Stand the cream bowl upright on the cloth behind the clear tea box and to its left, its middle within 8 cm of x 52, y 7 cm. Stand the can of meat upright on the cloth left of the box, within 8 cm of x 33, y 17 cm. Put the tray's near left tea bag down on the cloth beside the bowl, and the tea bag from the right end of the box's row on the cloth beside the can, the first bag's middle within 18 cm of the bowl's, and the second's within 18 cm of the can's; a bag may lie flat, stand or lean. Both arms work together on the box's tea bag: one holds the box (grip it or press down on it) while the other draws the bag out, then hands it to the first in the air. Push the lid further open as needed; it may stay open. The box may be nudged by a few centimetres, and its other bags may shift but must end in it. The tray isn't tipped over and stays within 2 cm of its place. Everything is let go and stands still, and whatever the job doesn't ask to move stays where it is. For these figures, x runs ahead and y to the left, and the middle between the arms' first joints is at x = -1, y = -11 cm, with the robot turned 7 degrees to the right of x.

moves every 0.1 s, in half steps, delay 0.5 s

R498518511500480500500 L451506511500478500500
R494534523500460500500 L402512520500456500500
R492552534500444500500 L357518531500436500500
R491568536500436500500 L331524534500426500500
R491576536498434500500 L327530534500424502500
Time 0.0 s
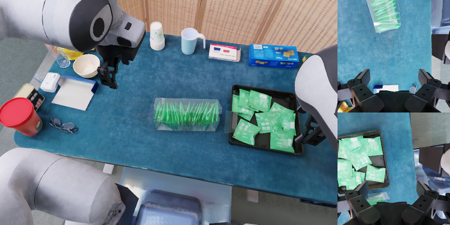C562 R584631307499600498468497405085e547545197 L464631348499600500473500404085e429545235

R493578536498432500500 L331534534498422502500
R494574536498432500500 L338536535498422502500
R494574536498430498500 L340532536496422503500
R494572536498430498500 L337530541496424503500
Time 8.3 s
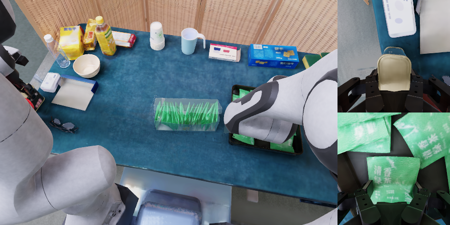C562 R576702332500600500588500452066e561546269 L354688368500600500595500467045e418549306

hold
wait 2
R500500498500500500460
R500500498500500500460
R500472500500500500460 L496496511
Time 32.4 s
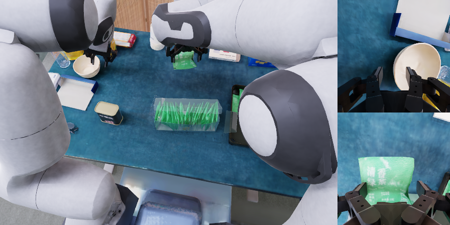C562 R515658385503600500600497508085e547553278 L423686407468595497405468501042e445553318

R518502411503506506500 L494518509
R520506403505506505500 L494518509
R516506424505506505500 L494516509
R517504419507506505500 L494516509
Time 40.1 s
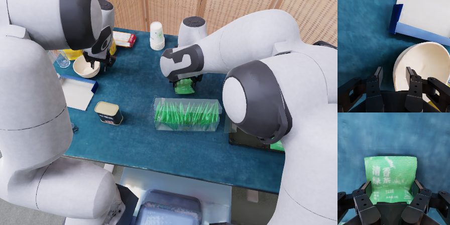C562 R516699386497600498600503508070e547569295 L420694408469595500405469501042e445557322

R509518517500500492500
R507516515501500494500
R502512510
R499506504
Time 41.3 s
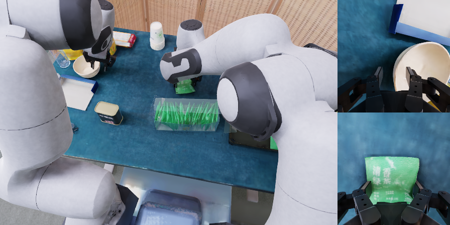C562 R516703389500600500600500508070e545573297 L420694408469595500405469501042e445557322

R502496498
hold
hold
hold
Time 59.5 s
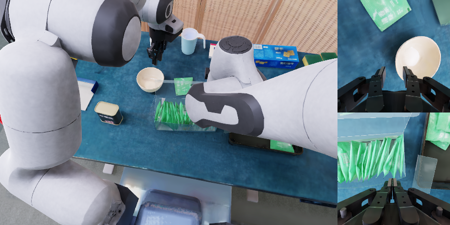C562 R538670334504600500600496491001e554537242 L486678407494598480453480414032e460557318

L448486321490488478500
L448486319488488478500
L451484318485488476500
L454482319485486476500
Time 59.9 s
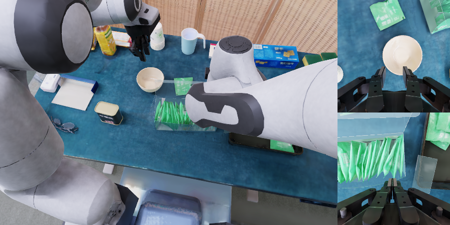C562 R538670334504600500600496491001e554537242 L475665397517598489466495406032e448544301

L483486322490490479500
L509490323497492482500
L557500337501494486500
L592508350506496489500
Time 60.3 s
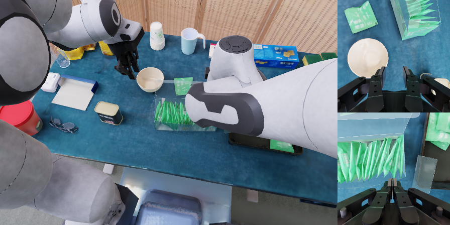C562 R538670335504600500600496491001e554537242 L466664374526595482471490405032e441538285

L620516390507494493500
L635526430509494496500
L624528465508494499500
L607530484506494499500
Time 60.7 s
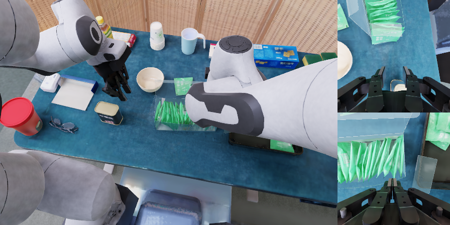C562 R538670335504600500600496491001e554537242 L462664350532591475474483405032e435537268

L577526498504492499500
L556524504502492500500
L532518508502492500500
L520510510502492500500
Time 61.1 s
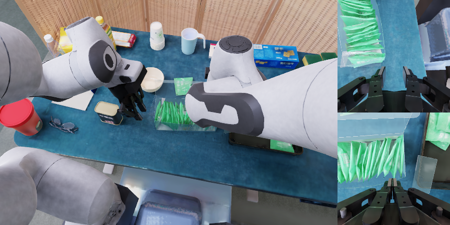C562 R538670335504600500600496491001e554537242 L478666334535590475473485405032e433538257

L512506510502492498500
L510504508504492497500
L510504508504492497500
L509504506504492497500
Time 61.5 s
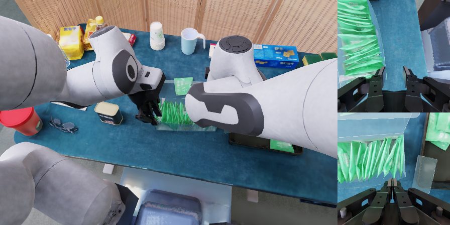C562 R538670335504600500600496491001e554537242 L490669332535591476472486405032e434537260

L507506503502494500500
L502506500
L500504498
L498502498
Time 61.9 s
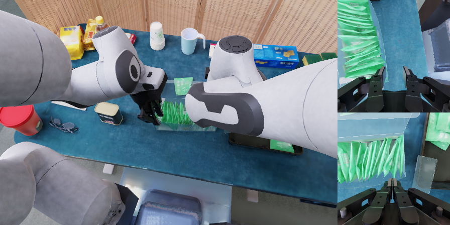C562 R538670335504600500600496491001e554537242 L491669332535591476473485405032e435537262

hold
hold
hold
hold
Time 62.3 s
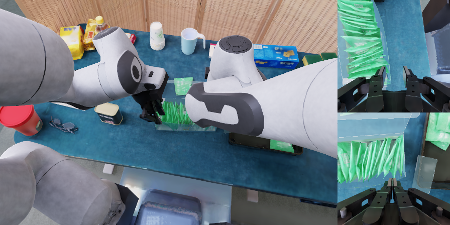C562 R538670335504600500600496491001e554537242 L492669333536591478475487404032e436537262

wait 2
R506506509 L506506499500502500468
R512510518 L513514502502502500468
R517514527 L517520503502502500472
R525516534 L517528503500502500481
R527520536 L513528502500502500491
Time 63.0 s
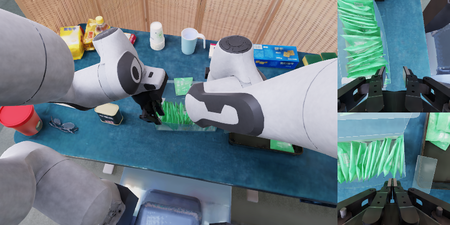C562 R538670335504600500600496491001e554537242 L492670333536591478476486404032e436537263

R525522534 L507526503
R519518527 L505520505
R514518522 L503516506
R512518518 L503516506500506498499
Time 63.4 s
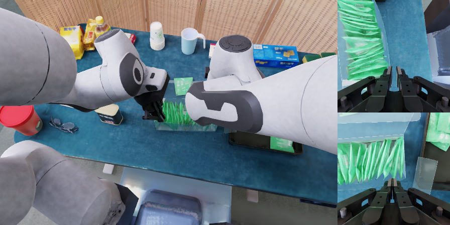C562 R538671336504600499600496491001e555538244 L493671333536591479476487404005e436537263

R509516517 L503516506500506498499
R509516515 L503516506500506498499
R509512515 L503516506502506498499
R510508512 L503516504502506498499
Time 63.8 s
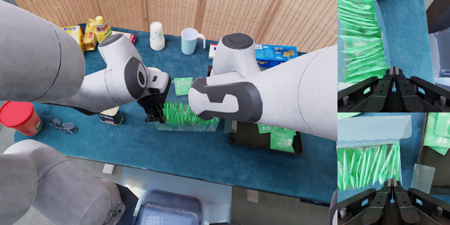C562 R541673339504600497600496491001e555539248 L494674333536591479478487403002e437537267

R510504512 L501516504
R510502512 L498518500
R510502512 L498514502
R510502512 L498514500
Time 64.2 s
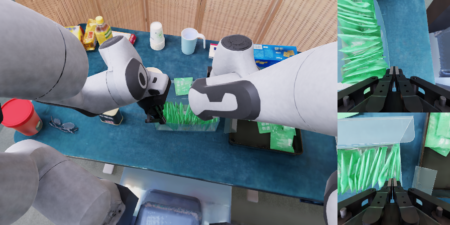C562 R541675339504600497600496492001e555539251 L494675332536591479478486404002e438537268

R508502509 L498514500
R505502505 L498514500
L498514500
L498514500
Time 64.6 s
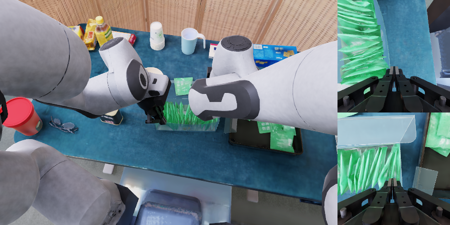C562 R541676340504600497600496492001e555539251 L494676333537591479477487404002e439537269

L498514500
L498514500
R501506496 L498514500
R501512496 L498514500
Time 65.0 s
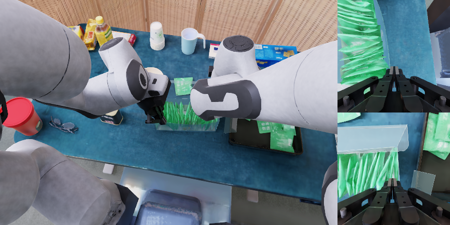C562 R542676341504600499600496491001e555539252 L494676333537591479477487403002e439537269

R501518494 L498514500
R502520491 L498514500
R502516491 L498514500
R502510491 L498514500
R497506493 L498514500
R488506492 L498514500
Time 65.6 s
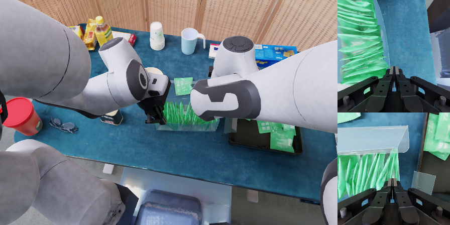C562 R542676341504600500600496492001e555540252 L494676333537591479477487403002e439537269

R482506491 L498514500
R476506492 L498514500
R470508491 L498514500
R466508492 L498514500
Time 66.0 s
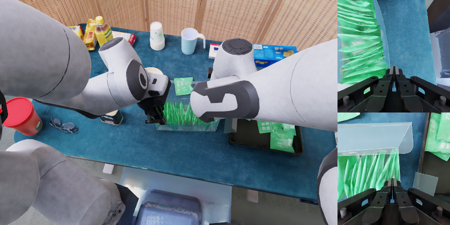C562 R542678341504600500600496492001e555540254 L494676333537591479477487403002e439537269

R462508491 L498514500
R462510491 L498514500
R460510491 L498514500
R462512491 L498514500
R462514493 L498514502
R460514493 L498514502
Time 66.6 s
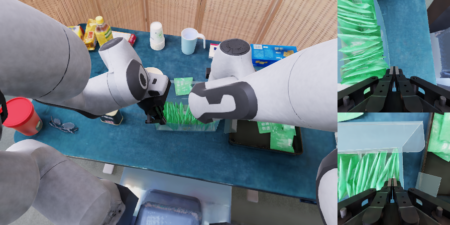C562 R540678341504600500600496493001e555540254 L494676333537591479477487403002e439537269

R466514494 L498514502
R472514493 L498514502
R478514494 L498514502
R482514493 L498514502
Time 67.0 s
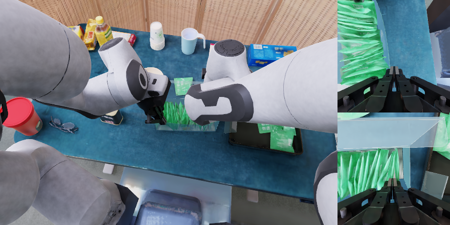C562 R537678341504600501600496494001e554540254 L494676332537591479477487404002e439537269

R483506497 L498514502
R482498499 L498514502
R484488501 L498514502
R486480501 L498514502
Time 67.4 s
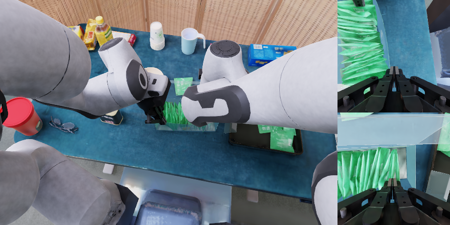C562 R534678341504600501600496494001e554540254 L494676332537590479476487404002e439537269

R496480501 L498514502
R504482499 L498514502
R510482498 L498514502
R516484497 L498514502
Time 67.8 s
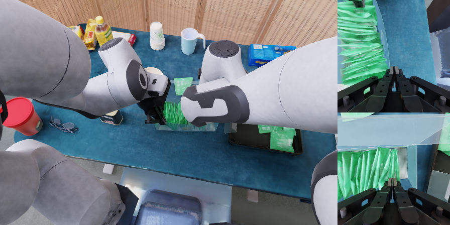C562 R534678341504600501600496493001e554540254 L494676332537590479476487404002e439537269

R522484496 L498514502
R526484497 L498514502
R522484496 L498514502
R517484495 L498514502
